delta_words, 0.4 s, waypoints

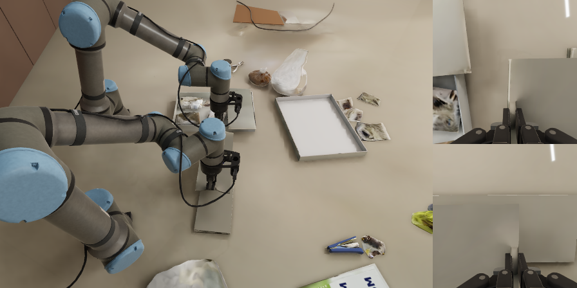R -15 857 546, 0 100 0, -9 0 -100, 9. L 12 858 853, 0 100 0, -9 0 -100, 9. Camera 977, 0 75 66, 100 0 0

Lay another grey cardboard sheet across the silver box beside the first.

R down 1 away 159 ccw 2 close 9 L left 9 up 1 away 159 ccw 2 close 9
